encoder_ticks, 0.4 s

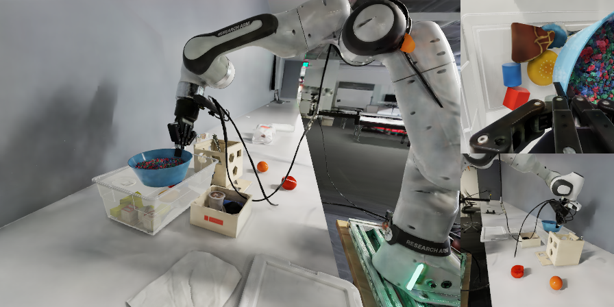R joints -16 26 10 -90 18 112 -4, 674 -4 143, -1 37 -93, 17 92 36, 5. Camera 347 609 362, 24 -93 -29, -96 -27 8
1867,2341,2163,1029,2258,3322,2006,5

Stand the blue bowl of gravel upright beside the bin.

1913,2223,2172,954,2290,3342,2161,0
